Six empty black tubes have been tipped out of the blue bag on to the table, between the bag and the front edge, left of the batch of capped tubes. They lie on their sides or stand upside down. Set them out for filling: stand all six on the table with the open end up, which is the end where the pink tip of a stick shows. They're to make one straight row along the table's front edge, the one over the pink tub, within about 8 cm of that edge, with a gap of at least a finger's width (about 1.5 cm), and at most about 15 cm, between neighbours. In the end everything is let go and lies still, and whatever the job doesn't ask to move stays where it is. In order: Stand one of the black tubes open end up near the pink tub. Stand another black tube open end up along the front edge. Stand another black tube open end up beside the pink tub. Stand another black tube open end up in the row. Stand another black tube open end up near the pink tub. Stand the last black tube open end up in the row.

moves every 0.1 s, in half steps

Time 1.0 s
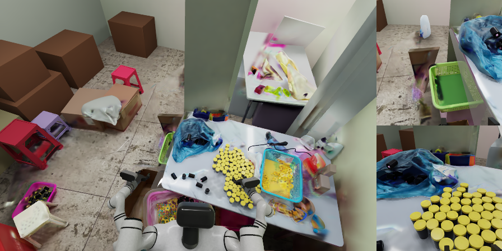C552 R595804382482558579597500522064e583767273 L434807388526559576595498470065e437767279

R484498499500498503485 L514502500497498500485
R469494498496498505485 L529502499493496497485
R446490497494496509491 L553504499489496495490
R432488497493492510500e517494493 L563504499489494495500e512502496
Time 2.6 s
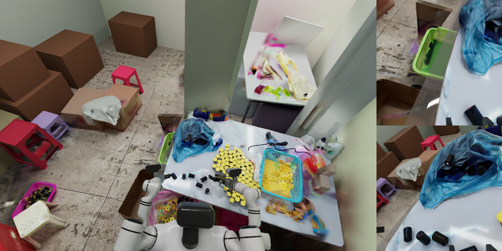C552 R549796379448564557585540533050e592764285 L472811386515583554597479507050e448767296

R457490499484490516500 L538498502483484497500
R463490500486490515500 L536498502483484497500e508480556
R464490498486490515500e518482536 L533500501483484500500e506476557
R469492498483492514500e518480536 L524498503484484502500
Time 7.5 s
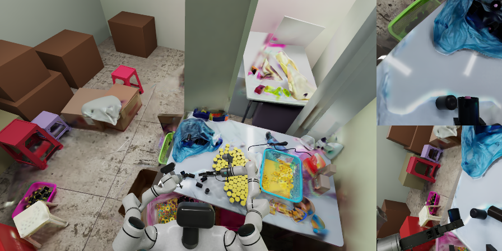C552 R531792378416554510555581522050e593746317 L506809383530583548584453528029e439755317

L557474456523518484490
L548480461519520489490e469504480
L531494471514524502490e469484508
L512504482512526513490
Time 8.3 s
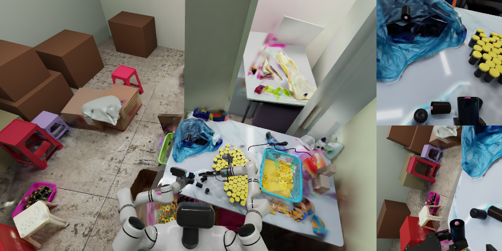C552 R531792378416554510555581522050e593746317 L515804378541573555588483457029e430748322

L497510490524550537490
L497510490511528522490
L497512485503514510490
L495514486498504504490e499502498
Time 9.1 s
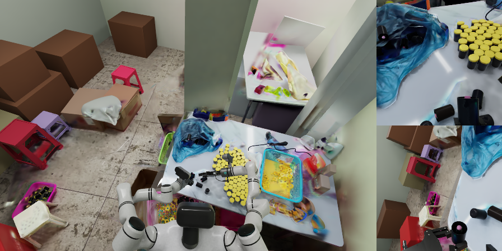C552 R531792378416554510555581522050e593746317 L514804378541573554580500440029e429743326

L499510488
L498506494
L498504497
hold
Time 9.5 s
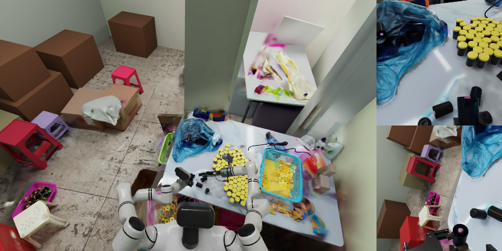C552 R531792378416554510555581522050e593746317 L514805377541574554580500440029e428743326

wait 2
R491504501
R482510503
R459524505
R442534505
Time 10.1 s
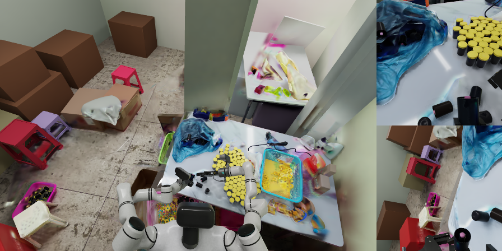C552 R526795379416554511555581522050e590747318 L514805377541574553580500440029e428743326

R438536503499500498500
R444534504
R458526503
R471518501
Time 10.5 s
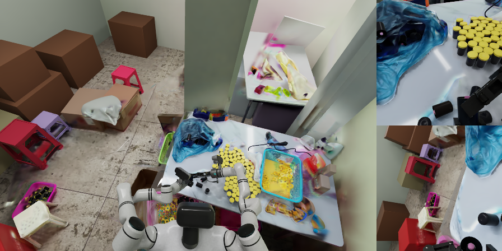C552 R516800380417554511555581521050e584749319 L514805377541574553580500440029e428743326

R486512500500500500493
R492508499499498498493
R497504500500498497460
R498500501502500499460
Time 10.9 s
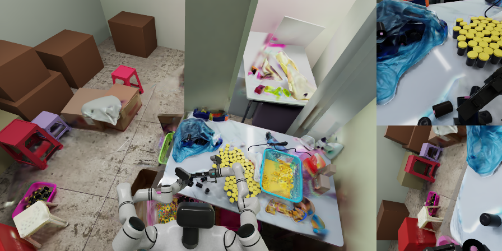C552 R515801380417555510556580522030e583749319 L514805377541574553580500440029e428743326

R502502499500500500468
R499502498500500500472
R500502500500500500472 L500500500500500500522
R500500500500500500472 L500498503500500500522
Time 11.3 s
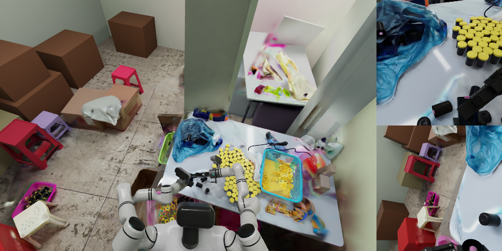C552 R515802380417555510556580521028e583749319 L514805376541574553580499440037e428742326

R505496507 L491494491500500500519
R509490513503500498490 L484488482500502500505
R510496507514500495490 L471494484497506502500
R507506500521500492490 L457500489495508503500
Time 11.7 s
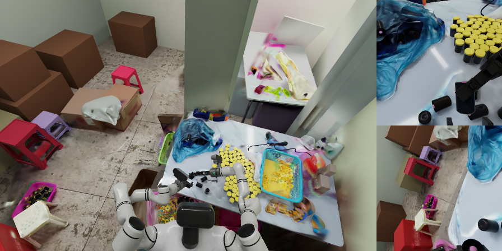C552 R516800382418556514557577527028e584750317 L510804373542575551578499437049e424740326

R502526482523500488490 L454510508494512502500
R495532476530498486490 L457520523492516503500
R495532472528498485490 L456524531492514503500
R495528476528500485490e512534435 L465518527494514502500
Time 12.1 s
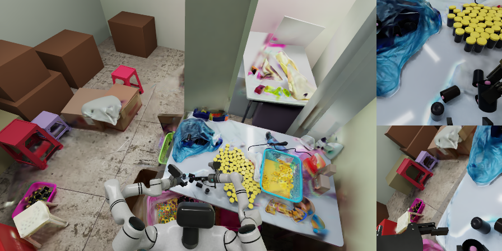C552 R515805377424560525564563543028e585759305 L502808377546578542570497429049e416730327

R495524479530500483490e516526440 L470516524494516502500
R500522483529498482490 L475514523494516502500
R501520487529498482490 L476508525494514499500
R498518487528498480490 L481506521498514497500
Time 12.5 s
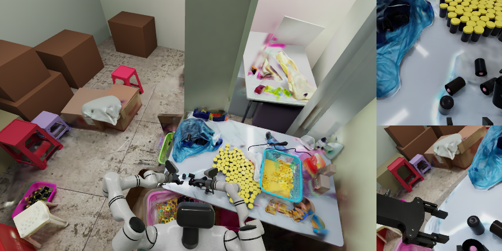C552 R515810374432563538571543556028e586764293 L497812380550581532559495420049e416720330

R498516487526498479490e511508457 L484504522501512494500e495500496
R497514490526498479490e516504464 L486508515503510493500e486528480
R505514494528498477490 L489512508502508489500
R505512494525498477490 L488512504503510488500
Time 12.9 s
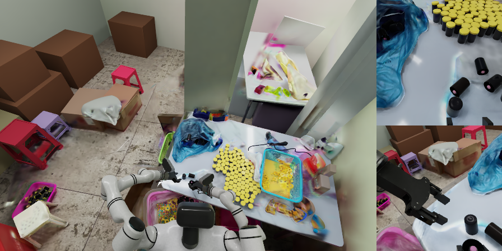C552 R514812372441565549575520564028e587765286 L493813384557577530550498413049e413724327

R501506494513498488490 L493508500500502490500
R499504496513500488490e511498492 L496510498501502492500
R499508496517498483490e512498489 L498506504507508490500
R502506496514496485490 L497506502501504492500
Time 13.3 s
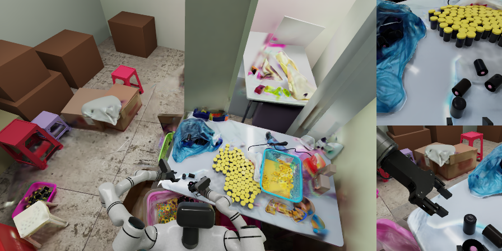C552 R514813371447565555575505566028e587766282 L492814385562572531546498411049e412732321

R504504499507500493490 L499508498501504492500
R499502498505500494490 L500504503509508489500
Re516494508 L496508501506506488500
Re524490517 L499508498503506490500
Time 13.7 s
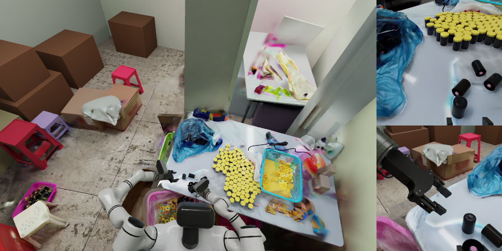C552 R513814371449565557575501566028e587766282 L490815386568566531541501409049e413739317

R505500504 L503502500503504493500
L503500498
L504500499
hold
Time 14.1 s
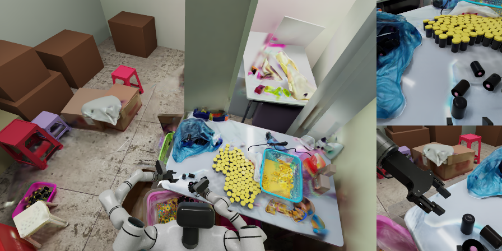C552 R514814371450565557575500566028e588765283 L490815386570565531540500408049e413741317

hold
hold
hold
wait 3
R499514498 L508506501
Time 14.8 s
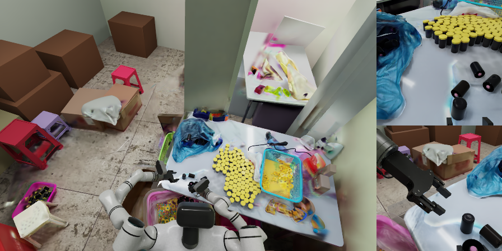C552 R514814371450565557575500566028e589765283 L491815386570565531540500408049e415741317

R500530497 L516514506
R500550497 L534530513
R499560498 L549542517
R498538497e509496506 L541526510499502498500
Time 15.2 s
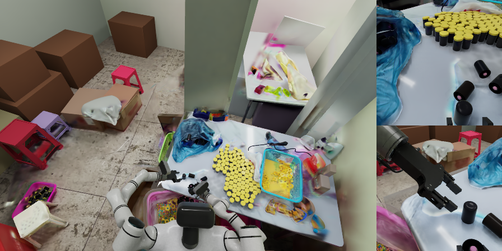C552 R514824370450565557575500566028e588765282 L497821389570565530540500408049e422745320

R499520498e511494509 L539524509
R501518504 L540534518
R503516500 L543528509
R497504500 L534516503
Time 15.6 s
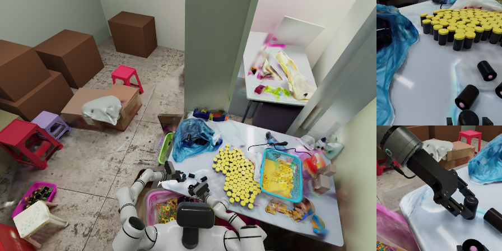C552 R514827371450565557575500566028e589765283 L504827392570565530539500408049e431748323

R499502498501498502514 L514508502500500497495
R499500498500498500512 L506504501499500498495
R504494495500500500520 L503500500499500498460
R504486495498500501512 L503498500500500500460
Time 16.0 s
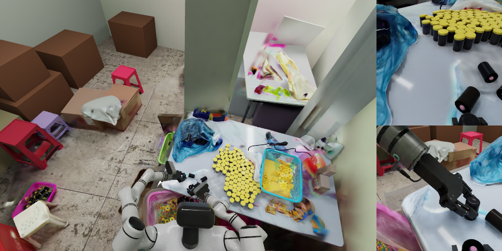C552 R514826370449564557574500567045e591764284 L505827392571564530539499408031e433748323

R518468487495496506507 L502488499500500500467
R527448483494494512500 L499478498502500499472
R537440493488488518500 L500454490507504493472
R534442500485482523500e614378601 L510436476511508487472
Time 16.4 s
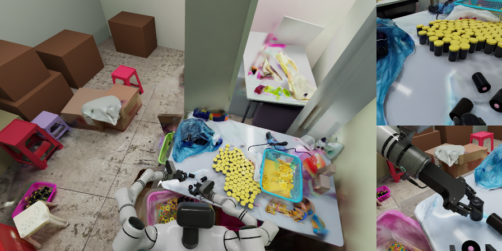C552 R517816366437561548568514572049e604755290 L508820390575559530537501407029e429748321

R537458518492490513500 L503460483507504493490
R538474519490496507500 L512458472512506486490
R524466517491494511500 L513470476510506490490
R535442532485492520500e504498495 L522458462510506483490
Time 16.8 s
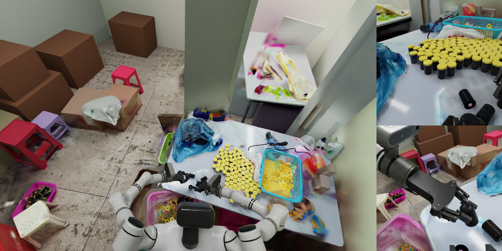C552 R523808370429559539561522576049e614740302 L511811384581550530532505405029e423750316

R538430529477488529500e487516499 L525450460518510484490
R533434516472482533500 L526454457520512486490
R517450510479486522500 L514478478519510496490e503520470
R503466508489496513500 L504494492513506501490e508514484
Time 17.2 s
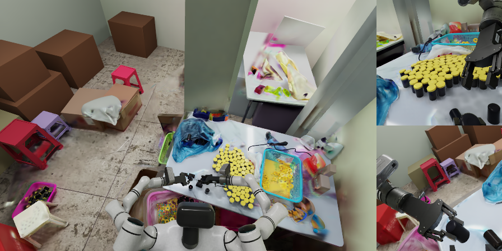C552 R530797374417551524548543576049e611741305 L515804378586541530525517405029e421753309

R502482503495498506500 L500500497510504503490
R505486507495498506500 L502498499510504503490
R505484507495498506500 L502500499510504503490
R503484505495498506500 L500500500510504503490
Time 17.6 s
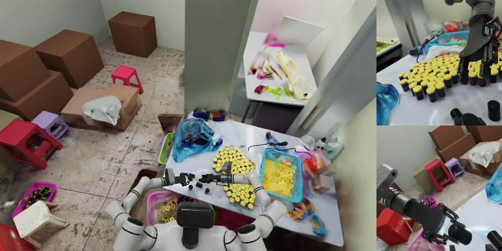C552 R531795374415548520545549575049e610740308 L515804378586541530522524405029e422754308

R503488505 L500500500508504501490
R501492504485506506500 L500500500542520514490
R501492504471514508500 L500500500576536527490
R500496503445530512500 L502500499585540530490
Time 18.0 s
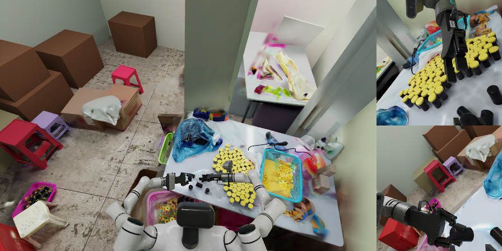C552 R531794375414547519548564560049e609739310 L515803378586540530498562421029e423755307

R501498502422542519500 L502500499588540530490
R502498503426542516500 L502502496588542530490
R501496504432538514500 L500500497588542530490
R501496504460522509500 L500502500587540532490e519514489
